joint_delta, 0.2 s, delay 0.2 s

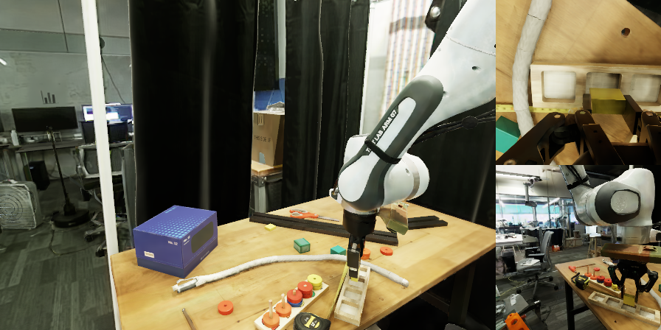R joints -8 0 -13 -152 0 153 -39, 400 -149 49, 0 -1 -100, -30 95 -1, 32. Camera 134 470 486, 70 -67 -24, -70 -72 -3

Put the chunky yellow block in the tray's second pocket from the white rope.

R500514499499504520498468
